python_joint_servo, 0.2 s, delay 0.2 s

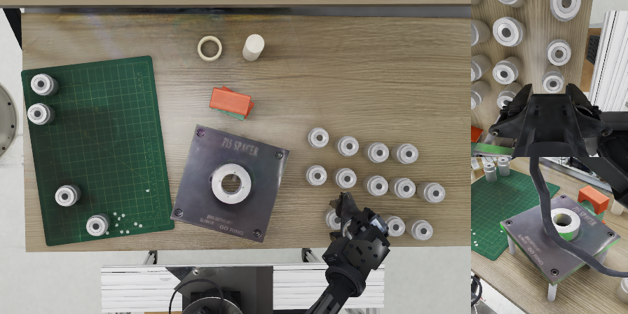R joints -51 3 33 3 55 37, 169 -202 68, -1 1 -100, -100 1 1, 44. Camera 311 2 866, -5 -5 -100, -1 -100 5
arm.servo_j([-0.896, 0.053, 0.571, 0.050, 0.969, 0.647])
arm.gripper.move(0.044)

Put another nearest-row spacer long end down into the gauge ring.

arm.servo_j([-0.911, 0.063, 0.555, 0.052, 0.987, 0.635])
